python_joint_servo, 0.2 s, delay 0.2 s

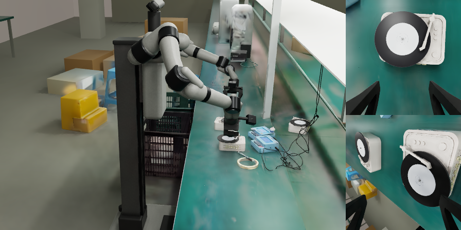R joints -35 52 -58 -98 111 47 4, 402 -75 120, -1 72 -69, 2 -69 -72, 89. L joints 12 80 4 -119 8 -1 -71, 408 285 119, -4 -47 -88, -100 9 0, 60. Torso joints 640. Base. Camera 374 -1905 840, -13 93 -34, 99 13 0
right.servo_j([-0.613, 0.916, -1.012, -1.703, 1.932, 0.825, 0.064])
right.gripper.move(0.089)
left.servo_j([0.210, 1.400, 0.064, -2.070, 0.135, -0.024, -1.243])
left.gripper.move(0.060)
torso.move(0.640)
base.move(0.000, 0.000, 0.000)

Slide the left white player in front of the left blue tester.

right.servo_j([-0.602, 0.920, -1.015, -1.698, 1.928, 0.825, 0.070])
right.gripper.move(0.090)
left.gripper.move(0.059)
